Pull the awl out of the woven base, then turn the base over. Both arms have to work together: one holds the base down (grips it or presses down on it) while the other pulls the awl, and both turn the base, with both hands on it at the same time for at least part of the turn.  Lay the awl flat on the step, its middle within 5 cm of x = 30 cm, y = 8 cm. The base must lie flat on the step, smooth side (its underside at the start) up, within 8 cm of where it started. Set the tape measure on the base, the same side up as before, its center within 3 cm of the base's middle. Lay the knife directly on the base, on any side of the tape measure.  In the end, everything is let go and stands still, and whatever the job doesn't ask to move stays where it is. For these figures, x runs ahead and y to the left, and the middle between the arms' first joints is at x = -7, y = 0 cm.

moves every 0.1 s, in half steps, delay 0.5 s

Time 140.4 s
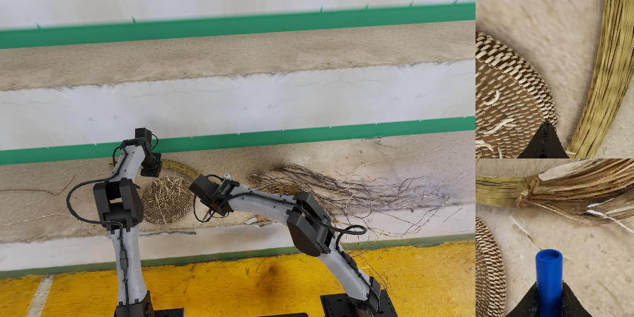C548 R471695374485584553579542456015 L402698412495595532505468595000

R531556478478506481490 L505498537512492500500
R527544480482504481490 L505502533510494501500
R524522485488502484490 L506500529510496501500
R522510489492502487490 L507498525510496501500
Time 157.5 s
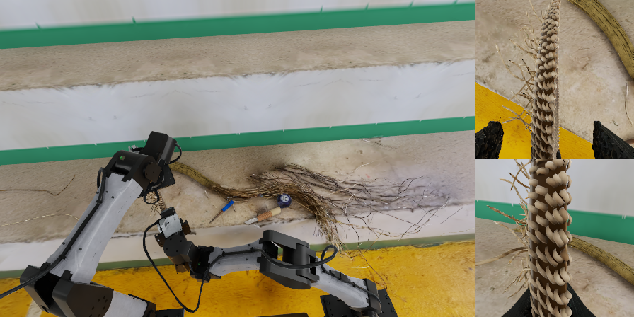C548 R430670349451501587587503549018 L425646360464580547587510549064

R500506500 L499506518505504497460
R500506500 L500502512503504496476
R498506500 L501500510502504498483
R500506500 L499500508502504500484
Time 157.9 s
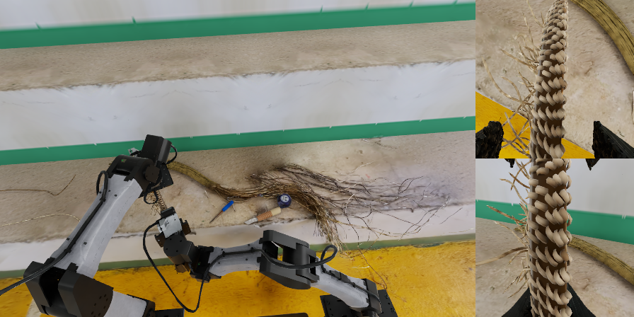C548 R430671349451501587587503549018 L422650364465580549587509548045

R498506502503500494490 L497498508503502496484
R497504504505500493490 L495498507505502495490
R495504507510500485490 L487496508508502487490
R492502511513500480490 L482496510512502484490
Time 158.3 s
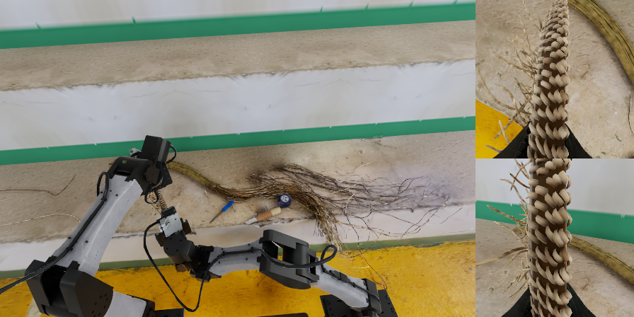C548 R431671350452501588588504548018 L422651365466580550587507548018

R490500515518498470490 L475492509518502474490
R489496519523500465490 L471488508523502469490
R488496527528500458490 L468490512530504462490
R489500533531500452490 L467494518532506456490
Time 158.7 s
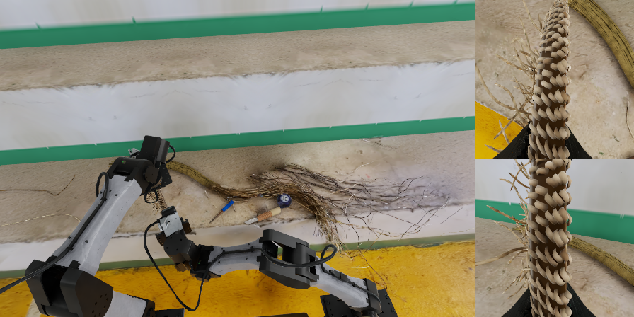C548 R431671351452502588588502548018 L422652366468580550588505548018

R491506537534502448490 L469502522535506452490
R491506537534502446490 L472504528537508451490
R490508539536502446490 L475508533539508451490
R492508539536504446490 L477510533541508451490
